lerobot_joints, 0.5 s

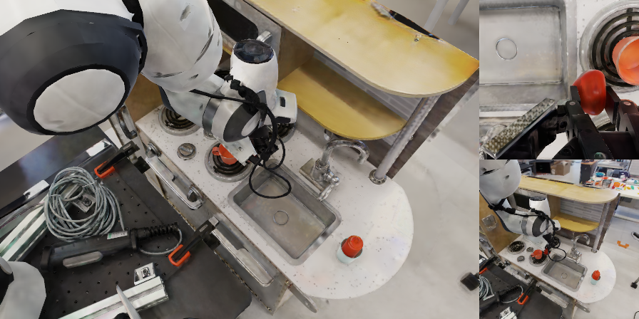R joints -11 45 8 -115 -20 162 13, 584 -12 97, 2 0 -100, -2 100 0, 30. Camera 242 -355 897, 33 38 -87, 76 -65 0
{"j1.pos": -11.4, "j2.pos": 45.3, "j3.pos": 8.1, "j4.pos": -115.2, "j5.pos": -20.3, "j6.pos": 161.7, "j7.pos": 12.6, "grip.pos": 34}

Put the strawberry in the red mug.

{"j1.pos": -7.4, "j2.pos": 40.8, "j3.pos": 8.6, "j4.pos": -119.9, "j5.pos": -19.5, "j6.pos": 160.4, "j7.pos": 18.4, "grip.pos": 0}
